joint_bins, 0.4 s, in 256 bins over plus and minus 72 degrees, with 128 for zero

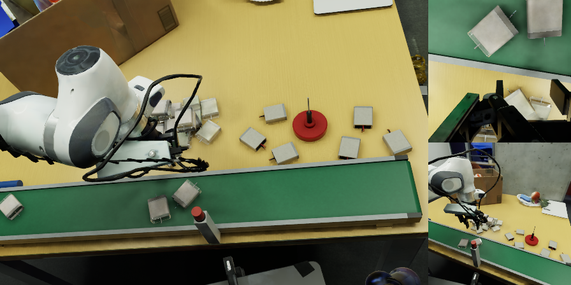R joints 49 42 -43 -120 46 144 -31, 566 41 98, 0 -3 -100, -9 100 -3, 57. Camera 109 -225 871, 53 16 -84, -6 -97 -22

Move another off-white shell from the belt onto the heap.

131 124 133 117 134 138 122 166
